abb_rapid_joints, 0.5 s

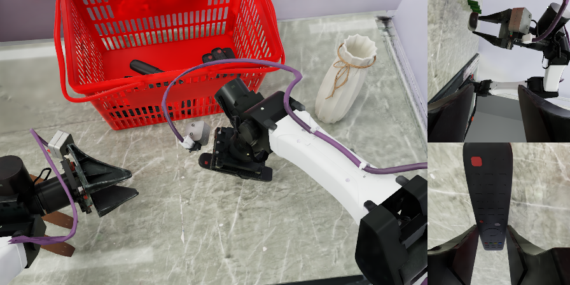R joints 35 116 97 -59 -12 -47, 336 -63 101, 6 29 -96, 99 -13 3, 35. L joints 5 75 26 26 65 -77, 273 160 188, 47 -87 -16, 19 -8 98, 60. Camera 14 0 870, 44 0 -90, -1 -100 0
T_ROB_R: MoveAbsJ [34.8,115.6,96.6,-58.5,-11.5,-46.9], vmax, fine, tool0;
T_ROB_R: g_MoveTo 34.7;
T_ROB_L: MoveAbsJ [5.2,75.0,26.2,25.7,64.6,-76.8], vmax, fine, tool0;
T_ROB_L: g_MoveTo 60.5;

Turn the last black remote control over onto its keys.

T_ROB_R: MoveAbsJ [30.8,100.7,76.6,-30.0,-33.1,-9.8], vmax, fine, tool0;
T_ROB_R: g_MoveTo 0.0;
T_ROB_L: MoveAbsJ [-0.9,86.4,27.2,57.5,73.9,-88.7], vmax, fine, tool0;
T_ROB_L: g_MoveTo 60.1;
